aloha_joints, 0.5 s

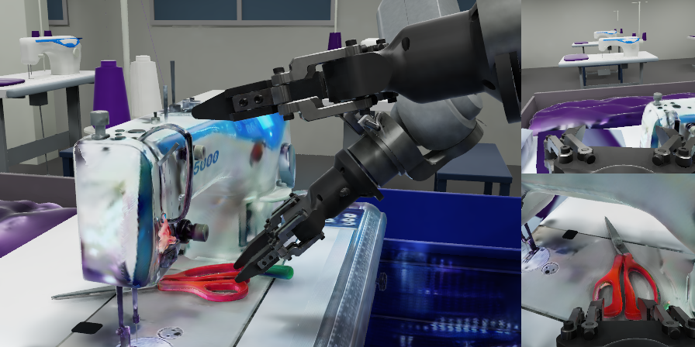R joints -9 49 -96 108 74 23 59, 378 -71 26, 72 26 -65, 34 -94 0, 43. L joints 125 -75 -37 -136 -9 -3 0, 302 216 267, 96 -13 -24, -14 -99 -3, 89. Camera 169 648 327, 24 -94 -23, -97 -25 0
[2.183, -1.305, -0.645, -2.380, -0.149, -0.055, -0.003, 1.00, -0.164, 0.859, -1.673, 1.885, 1.295, 0.401, 1.028, 0.48]

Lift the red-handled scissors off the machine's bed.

[2.183, -1.305, -0.645, -2.380, -0.149, -0.055, -0.003, 1.00, -0.157, 0.894, -1.653, 1.796, 1.340, 0.395, 0.952, 0.49]
